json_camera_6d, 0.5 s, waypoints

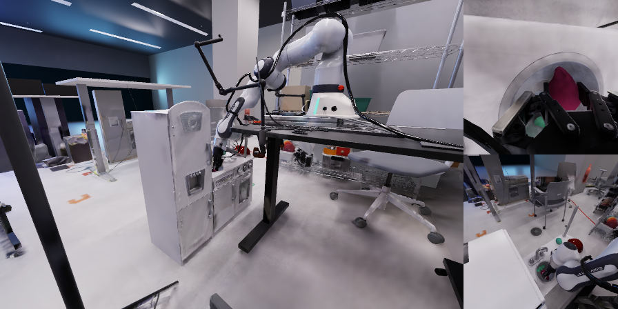R -117 113 1185, -20 98 -1, -51 -11 -85, 48. Camera 434, 0 -96 -29
{"arm": {"position": [-0.117, 0.113, 1.185], "rotation": [0.836, 0.169, -0.523, -0.511, -0.112, -0.853], "gripper": 0.048}}

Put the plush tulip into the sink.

{"arm": {"position": [-0.117, 0.115, 1.190], "rotation": [0.838, 0.159, -0.523, -0.513, -0.100, -0.853], "gripper": 0.008}}
